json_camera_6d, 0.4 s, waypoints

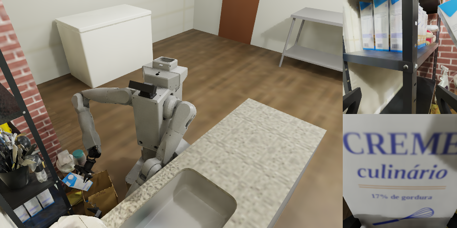R -632 463 1620, -45 89 -12, -82 -35 45, 65. L -548 647 1478, -94 -33 9, 27 -58 77, 89. Base. Camera 1402, 0 -80 -61
{"right": {"position": [-0.632, 0.463, 1.620], "rotation": [-0.355, -0.298, -0.886, -0.820, -0.355, 0.448], "gripper": 0.065}, "left": {"position": [-0.548, 0.647, 1.478], "rotation": [0.202, -0.749, -0.631, 0.274, -0.575, 0.771], "gripper": 0.089}, "base": [0.000, 0.000, 0.000]}

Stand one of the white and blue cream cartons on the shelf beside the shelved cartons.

{"right": {"position": [-0.655, 0.462, 1.555], "rotation": [-0.117, -0.661, -0.741, -0.797, -0.383, 0.467], "gripper": 0.050}, "left": {"position": [-0.548, 0.647, 1.477], "rotation": [0.202, -0.750, -0.630, 0.273, -0.575, 0.771], "gripper": 0.089}, "base": [0.000, 0.000, 0.001]}
